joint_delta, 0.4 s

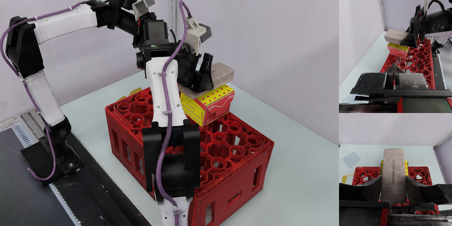R joints 55 105 113 -50 53 31, 349 -5 332, 92 -8 -39, -5 -100 8, 67. L joints 1 84 83 -31 71 30, 347 160 352, 30 -94 -16, -95 -30 0, 0. Camera -179 -491 817, 49 58 -65, 77 -64 1

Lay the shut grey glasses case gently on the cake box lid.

R501462449545499504459
